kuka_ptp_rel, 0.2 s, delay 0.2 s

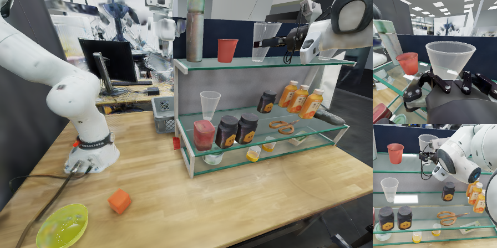R joints -20 13 26 -109 134 156 34, 766 81 491, 90 40 -19, 40 -92 0, 76. Camera 180 577 537, 80 -25 -55, -28 -96 3

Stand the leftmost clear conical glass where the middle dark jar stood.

PTP_REL {A1 -0.45, A2 -0.77, A3 0.40, A4 0.08, A5 -2.04, A6 0.26, A7 2.30}
GRIP(33.6)
